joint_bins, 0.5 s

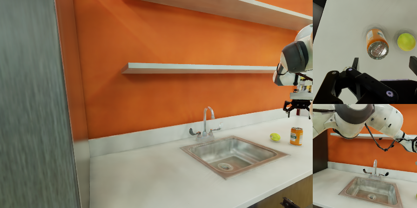R joints -42 49 -23 -68 19 124 -10, 438 -675 286, 9 -16 -98, 85 53 -1, 88. Camera -45 454 522, 91 -39 -13, -40 -92 -4

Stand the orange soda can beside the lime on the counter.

done
